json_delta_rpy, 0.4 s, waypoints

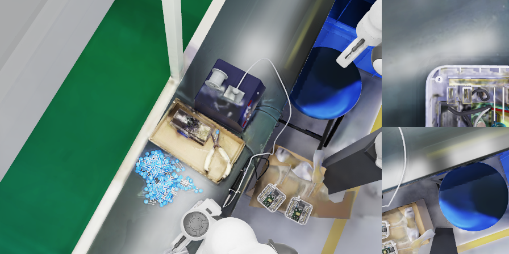R 334 -385 320, 0 0 -100, 2 -100 0, 78. L 284 326 57, 0 0 -100, 6 -100 0, 20. Camera 274 354 1489, 18 -17 -97, -68 -73 0

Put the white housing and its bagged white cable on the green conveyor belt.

{"left": {"position": {"x": -1.7, "y": 11.6, "z": -0.3}, "rotation": {"roll": 0.0, "pitch": -0.1, "yaw": -0.1}, "grip": 0.26}}
